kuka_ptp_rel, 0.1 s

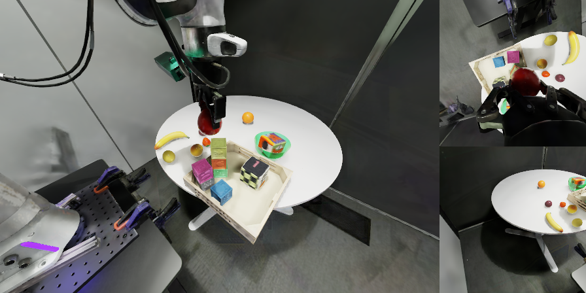R joints -15 -3 -6 -134 1 131 0, 464 -175 250, 0 1 -100, 35 94 1, 71. Camera 204 -440 468, 57 50 -65, 64 -76 -2

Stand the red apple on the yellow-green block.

PTP_REL {A1 -0.06, A2 0.50, A3 -0.03, A4 -0.26, A5 0.37, A6 0.87, A7 -0.21}
GRIP(31.1)
